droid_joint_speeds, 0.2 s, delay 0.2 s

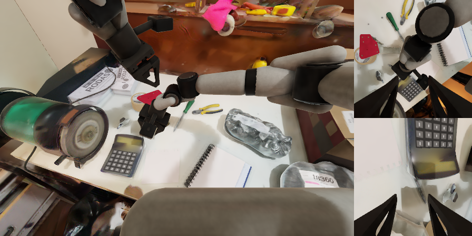R joints -68 11 -79 -85 -17 -15 -53, 423 171 81, -6 38 -92, 20 91 36, 51. L joints -97 73 -67 -124 79 64 -26, 401 131 319, 25 -34 -91, -82 -58 -1, 50. Torso joints 702. Base. Camera 63 60 517, 70 0 -72, 0 -100 0

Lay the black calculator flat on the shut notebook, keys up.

[0.09, -0.28, 0.13, 0.39, -0.04, -0.08, -0.09, 0.42, 0.00, 0.00, 0.00, 0.00, 0.00, 0.00, 0.00, 0.45, 0.000, 0.000, 0.000, 0.00]
